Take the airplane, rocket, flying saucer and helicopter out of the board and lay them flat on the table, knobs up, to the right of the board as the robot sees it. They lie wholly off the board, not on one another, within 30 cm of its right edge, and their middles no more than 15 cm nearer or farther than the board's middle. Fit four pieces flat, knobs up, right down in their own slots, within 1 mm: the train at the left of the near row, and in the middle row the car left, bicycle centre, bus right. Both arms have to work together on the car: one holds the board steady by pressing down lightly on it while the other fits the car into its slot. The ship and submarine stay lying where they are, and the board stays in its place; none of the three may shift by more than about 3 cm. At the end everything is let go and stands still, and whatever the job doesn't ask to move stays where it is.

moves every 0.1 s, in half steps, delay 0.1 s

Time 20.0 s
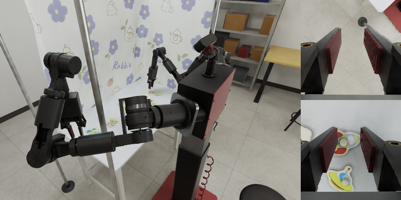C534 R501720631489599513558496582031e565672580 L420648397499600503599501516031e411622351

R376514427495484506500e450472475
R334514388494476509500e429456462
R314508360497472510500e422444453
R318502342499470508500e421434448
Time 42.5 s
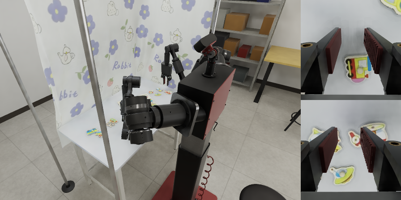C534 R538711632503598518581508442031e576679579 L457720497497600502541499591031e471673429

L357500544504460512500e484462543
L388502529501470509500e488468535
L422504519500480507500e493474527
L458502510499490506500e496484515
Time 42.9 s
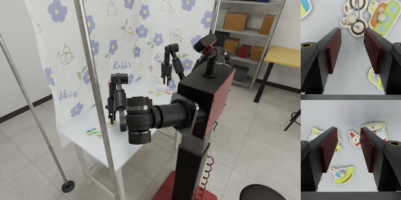C534 R538711632503598518581508442031e576679579 L430720506488599503515499599031e469666437

L485500503e497494507
hold
hold
hold
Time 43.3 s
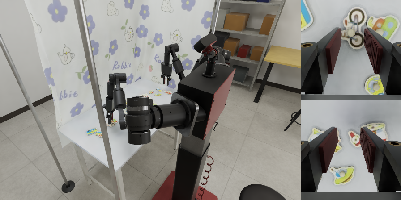C534 R538711632503598518581508442031e576679579 L427721507487599502513500599031e468664439

hold
L497516500e501504494
L494544499e503514488
L493552497e504516485
L497530495e503510490
L500508497
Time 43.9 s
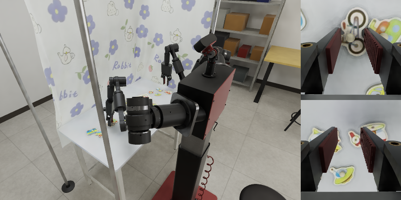C534 R538711632503598518581508442031e576679579 L426727507486599502512499599031e469666437

hold
hold
hold
L500500500500498500475
L500500500500498500475
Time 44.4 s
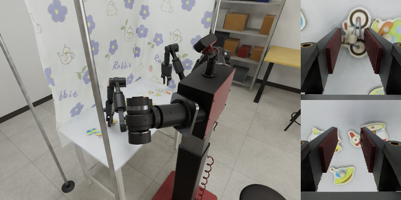C534 R538711632503598518581508442031e576679579 L425728506486599502512500599027e469666437

L500500500500500500484
hold
hold
hold
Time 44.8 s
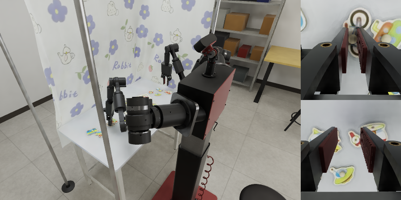C534 R538711632503598518581508442031e576679579 L425728506486599502512500599011e469666437

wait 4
L497484507503500500490e498496504
L496454518506500501490e497486512
L495446521506500501490e496482515
L499470513e497490510
L500492503
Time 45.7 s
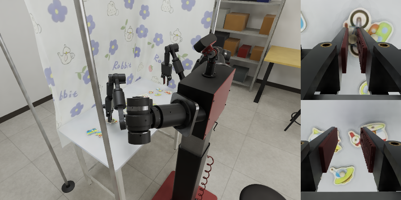C534 R538711632503598518581508442031e576679579 L425721510486599505512497599011e468664439

hold
hold
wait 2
L502500503500504500490e502502499
L513496511500514500490e502500499
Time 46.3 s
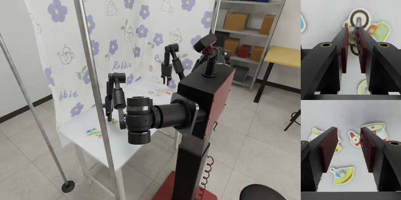C534 R538711632503598518581508442031e576679579 L425720510486599505512496599011e468664439

L525494521501528502490e502500499
L539492531501542502490e502500499
L553490536500552500490e500498500
L564490541500560500490e500496500
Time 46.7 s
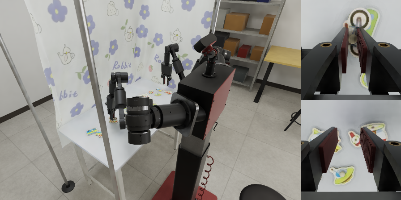C534 R538711632503598518581508442031e576679579 L431719514487599509536497593011e468664439

L574492541501568502490e500498500
L584494538501574502490e502500499
L593496534500578503490e503498500
L600498527500578503490e504496502
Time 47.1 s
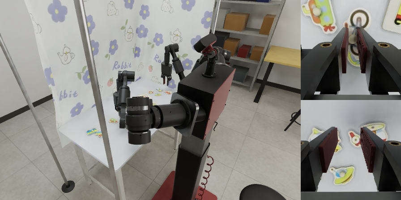C534 R538711632503598518581508442031e576679579 L447717522492599515579497562011e468663439

L602502518498578501490e503498500
L601506511497576502490e504496502
L598508503497572502490e504496502
L591510496498566501490e503500500
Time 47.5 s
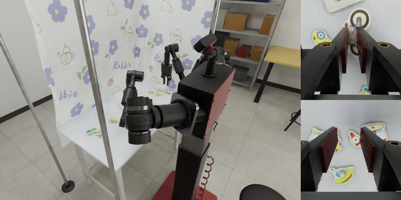C534 R538711632503598518581508442031e576679579 L468718525499599516600500508011e469663439

L579510493498556501490e502500499
L565510491498546501490e503500500
L547508491498534501490e503500500
L528506495499520498490e503500500
